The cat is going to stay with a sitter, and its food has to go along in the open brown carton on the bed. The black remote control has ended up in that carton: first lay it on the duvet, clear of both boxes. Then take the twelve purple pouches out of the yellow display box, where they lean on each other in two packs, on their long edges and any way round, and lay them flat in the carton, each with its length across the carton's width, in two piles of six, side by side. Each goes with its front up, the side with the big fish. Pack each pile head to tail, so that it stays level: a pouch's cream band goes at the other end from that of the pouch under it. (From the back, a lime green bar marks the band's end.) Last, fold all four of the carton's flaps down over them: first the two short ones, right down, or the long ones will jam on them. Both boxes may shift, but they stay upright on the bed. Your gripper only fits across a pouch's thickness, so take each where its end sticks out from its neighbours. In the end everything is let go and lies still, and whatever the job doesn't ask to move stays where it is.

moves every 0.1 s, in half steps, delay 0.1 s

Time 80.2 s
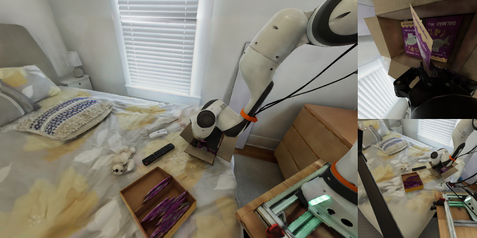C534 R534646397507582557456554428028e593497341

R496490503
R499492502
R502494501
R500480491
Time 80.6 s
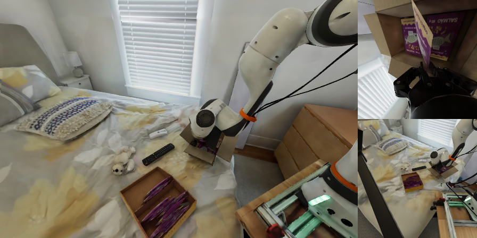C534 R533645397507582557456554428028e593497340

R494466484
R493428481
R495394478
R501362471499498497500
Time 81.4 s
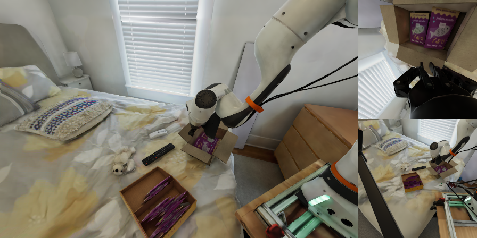C534 R525622393501582557460552425028e601486332

R462494339464430474500
R450518327463420466507
R442526325465414463507
R436528329468412460508
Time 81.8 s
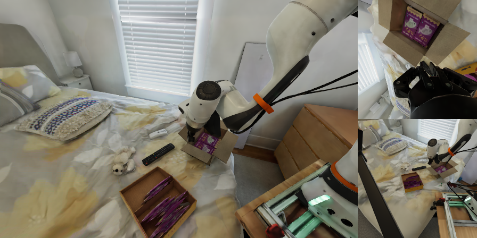C534 R515619368494591542501542409035e604482327

R429532330472410457500
R427542343478412454505
R425550353483416452500
R438576385488434461500
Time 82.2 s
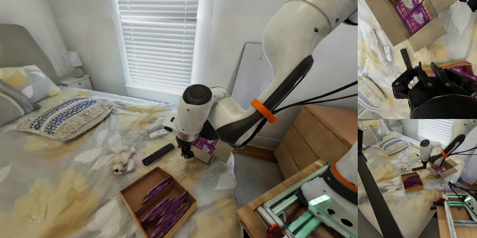C534 R505622344496595531549529418040e598486327

R453598413489452468500
R473596449491472478500
R486582478494486486500
R492552498495492491500
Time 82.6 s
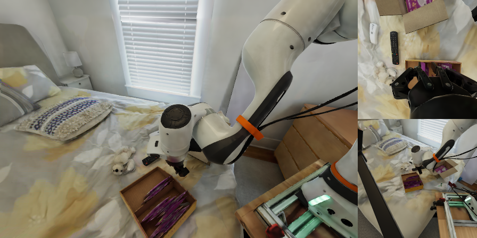C534 R500632333500596528566521428040e590493328

R493526505499496493500
R494508504
R496500500
hold
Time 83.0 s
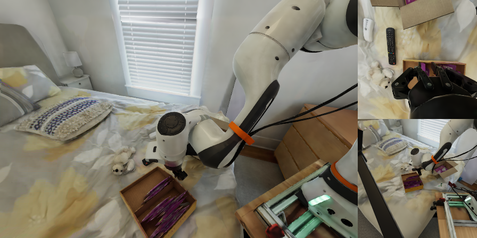C534 R499637333501596527567519428040e586497330

hold
hold
R502502496
R502502496
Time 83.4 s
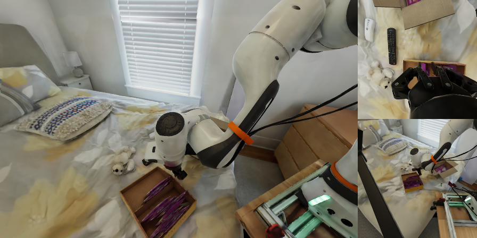C534 R499637333503596528568519429040e586498330

R502502496
R500500496
R500500496
hold
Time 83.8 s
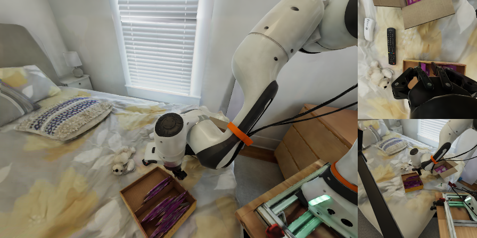C534 R499637333503596528569518430040e586498330

hold
hold
hold
hold
hold
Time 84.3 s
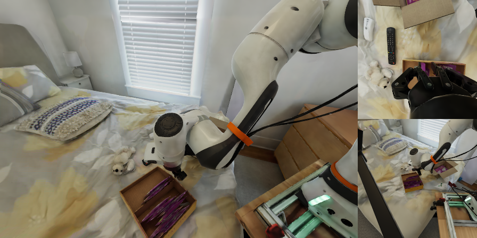C534 R499637333503596527568518429040e586498330

hold
hold
hold
hold
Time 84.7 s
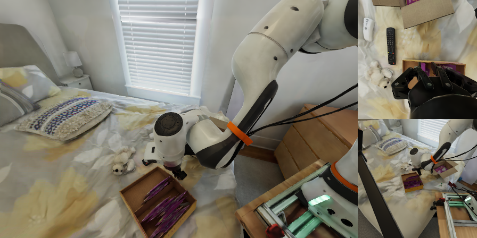C534 R499637333503596527568518429040e586498330

hold
R502508501
R501516503497502501500
R498526504
R493532505
R487536505
R481536507
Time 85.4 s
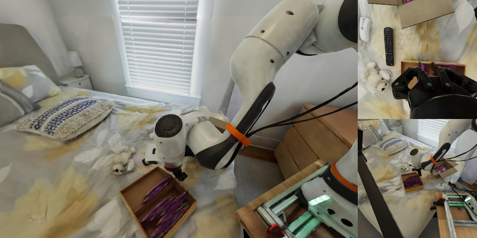C534 R500640333505597525568515428040e585500332

R480530508
R481524511
R473518518505498504500
R467512526505498504500
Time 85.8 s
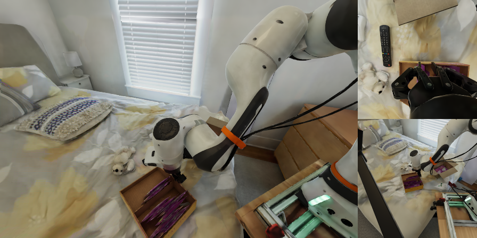C534 R499644333506597524567514427040e583503333

R463508531506498505480
R464508534506498505480
R474506527505498504483
R480506519505496503493
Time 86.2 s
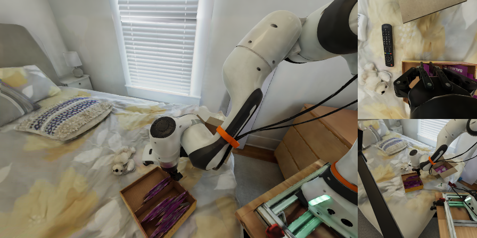C534 R496644335505597524567514427024e582505334

R475506501505496503500
R468506489505496503500
R466506483505498503500
R467506482506498501500
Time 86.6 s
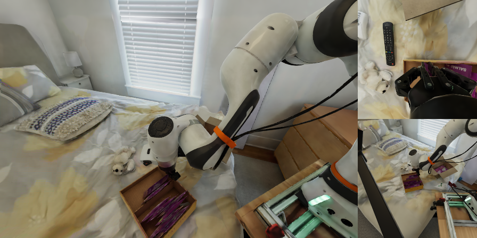C534 R493645335504597524567515427020e581506334

R477504489506498501480
R481504493505500503480
R486504498504500502482
R490506497504500502489
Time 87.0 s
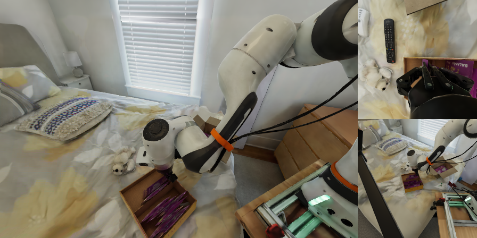C534 R491645334504597525568515428010e580507333

R491506496504500502490
R491506496504500502490
R491506496504500502490
R493506497
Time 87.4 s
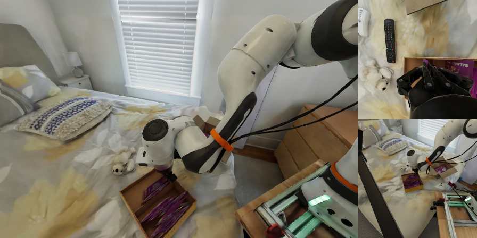C534 R491645334505597525568515428010e579507332

R493506497
R492506498
R493506497
R490488493
R489470490
R492418480
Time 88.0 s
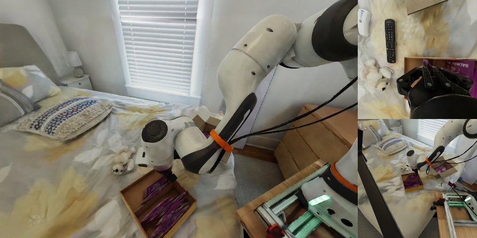C534 R490644334505596526568516428010e580506331

R496368471
R517322475
R538292485503502499491
R580314523496514494491
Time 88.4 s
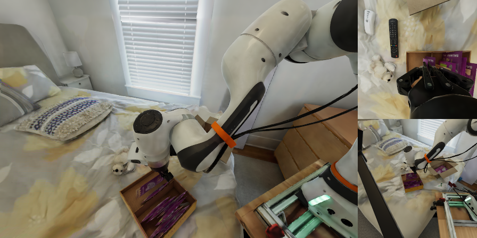C534 R486627327503597524567516427010e584500329

R616350554493526488491
R653408603482544482491
R673452633473556478491
R684480649466566479491
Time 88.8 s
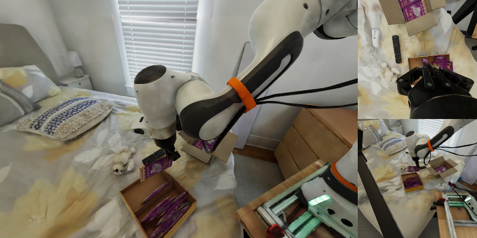C534 R501609337514598515552505415010e596488329

R683490651463570480491
R678490646460572485491
R674486640461572488491
R670484636459572493491
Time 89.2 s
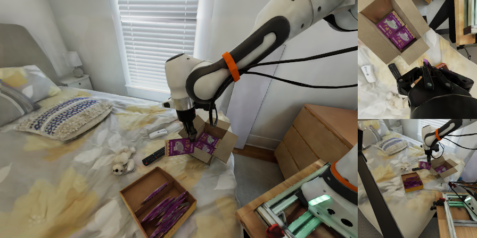C534 R524610361524596486517482403009e607485338

R669480633460572496491
R665480631459572502491
R662480629460572505491
R650486626460570509491
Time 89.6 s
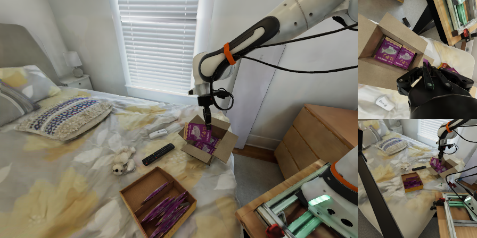C534 R548609382515590458480461410009e618486346

R638492623463568513491
R602526596470554512491
R571560570477540511491
R534568534485522508491
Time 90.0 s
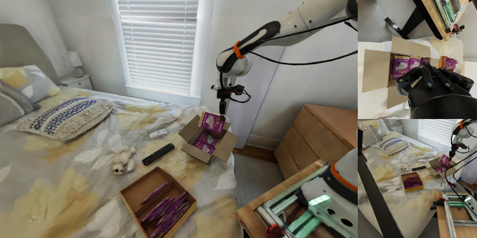C534 R568611399494582443457447427009e627489355

R507562512491510505491
R493536505496504503491
R492512507
R496496509
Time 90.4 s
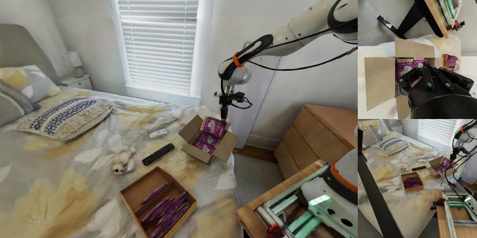C534 R569620399492579439456442431009e628494361

R501490512
R505490509
R505492507
R506494505
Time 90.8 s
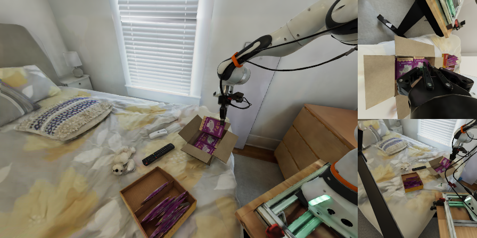C534 R568620400491579440456442431009e628494361

R507494503
R508494502
R506494501
R505496498
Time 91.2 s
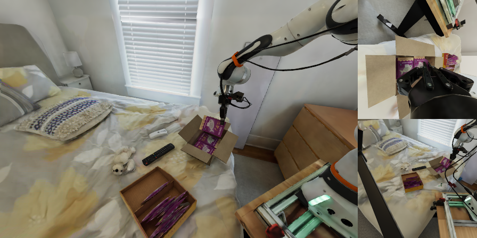C534 R569619401491579440455443431009e628494361

R503498495
R503500493
R502502492
R503502495
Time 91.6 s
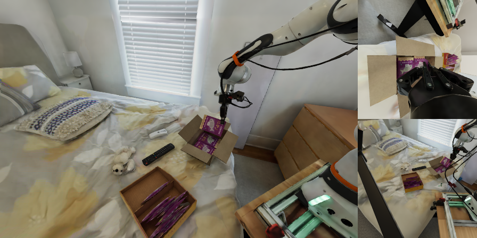C534 R569619401490580440455443431009e628494361

R502502496
hold
hold
hold
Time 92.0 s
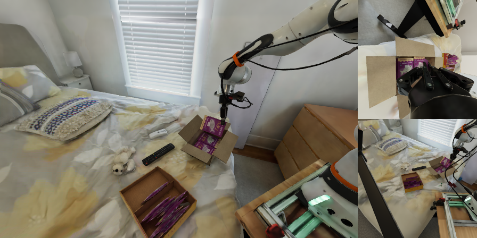C534 R569619400491580440455443431009e628493360

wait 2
R496514503
R494526504499502502491
R494558504
R494588504
R494610504
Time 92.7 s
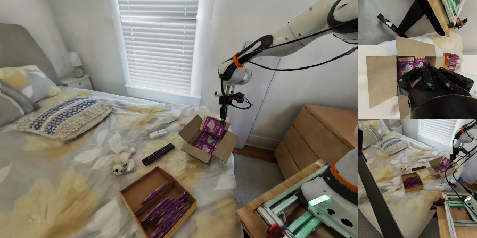C534 R569621401490580441455444431009e628494361

R496618503
R497600501
R499578502
R497548507
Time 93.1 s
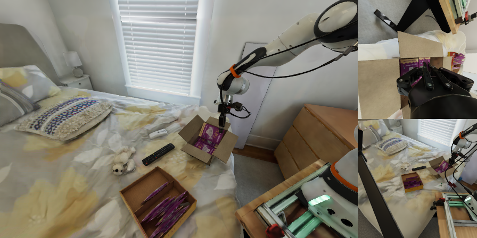C534 R569635399487579440454442433009e628500366

R497526512499494497491
R496516513502494496491
R498512514502494496491
R498514513500494496491
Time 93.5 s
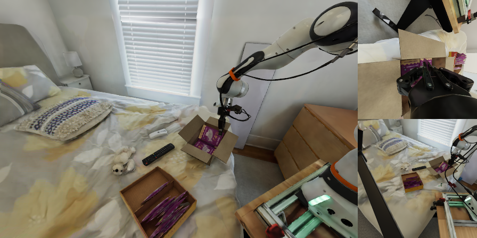C534 R569638399487579440454441433009e627502368

R498514513500494496491
R497514510499494497491
R499512506
R501506503496498498519
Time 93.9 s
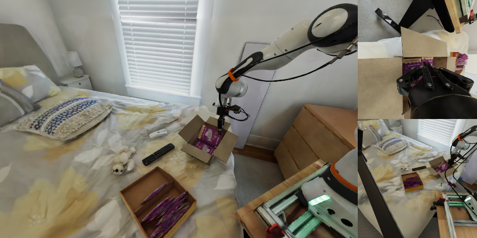C534 R569639400489580441455443432009e627503368

R502502501496500498519
R503498499498502499518
R501496498500502500510
R502496496
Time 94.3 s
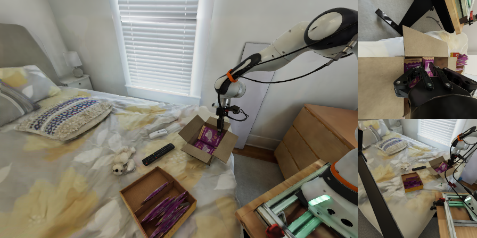C534 R569640401489579440455442432028e626505370

R502496496
R502496496
R502496496
R502496496
R502496496
R502496496
R507482503
R512468512
R514432513
R513398511
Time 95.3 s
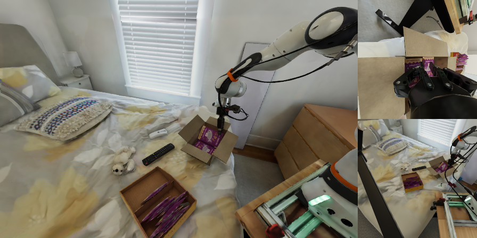C534 R570639402489579440455442432028e627504369

R497376496503496499500
R481366480506494501500
R444396437515484501500
R414432398523474502500
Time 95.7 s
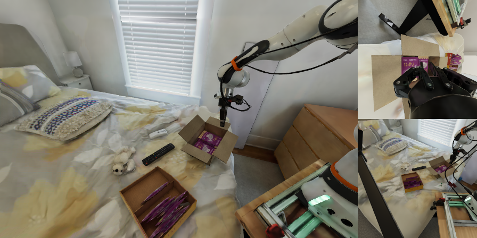C534 R570623403491580441456444430028e628496363

R389470366530466503500
R376498351538460505500
R375510349540456508500
R379512355543454512500
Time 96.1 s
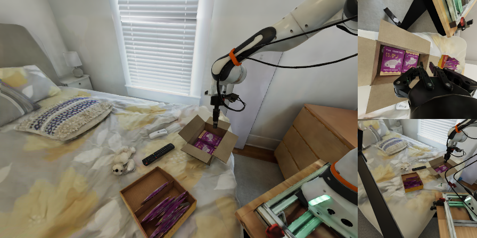C534 R552617386497587451470452417028e623487351

R384510364541452516505
R385508371542452518505
R382506372539452521505
R378506372537452525500
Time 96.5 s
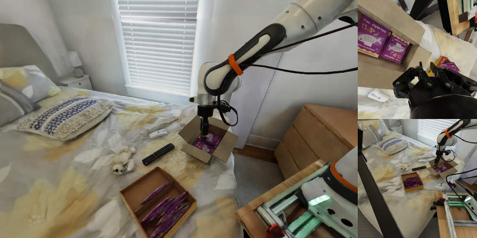C534 R532618363501595468495468405033e615483341

R373506372535450528500
R371508371532450531500
R368508369528448534500
R364512368526448535500
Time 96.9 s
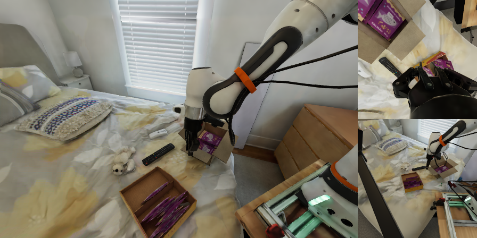C534 R513618343494599485523487404034e609483334

R358516367520446536500
R353520367517446537500
R352528375513446537506
R353538382511448537506
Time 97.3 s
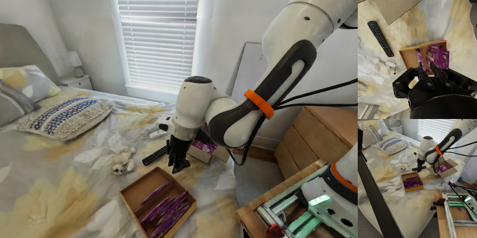C534 R493618319478597493553506415036e599486329

R379566410506458529500
R402592437503470521500
R432594467500482513500
R451584487500490509500
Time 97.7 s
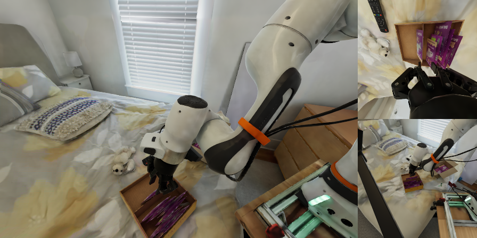C534 R481627306468595491566515426040e589494327

R461554497499496506500
R469530500499498506500
R471512499501498507500
R474506499501498507500
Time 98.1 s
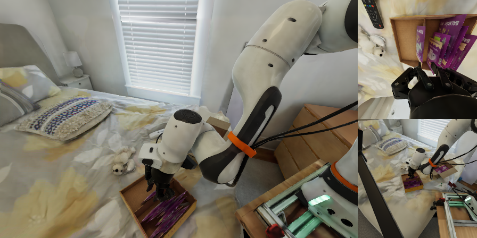C534 R479633306468594490567515427040e584499328

R479506498
R479506497
R483508498
R487508498
